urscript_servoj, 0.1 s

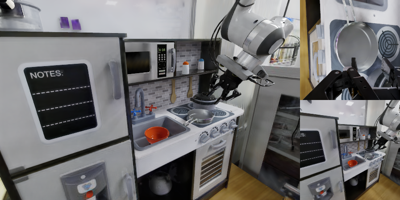R joints -16 12 -14 -133 63 146 7, 524 -230 108, 48 26 -84, 87 -8 48, 45. Camera 155 340 325, 80 -51 -32, -55 -83 -4
servoj([-0.2822, 0.2071, -0.2450, -2.3159, 1.1028, 2.5435, 0.1308])
rq_move(127)

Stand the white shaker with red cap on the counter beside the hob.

servoj([-0.2890, 0.1397, -0.2288, -2.3748, 1.3550, 2.5658, 0.2647])
rq_move(110)
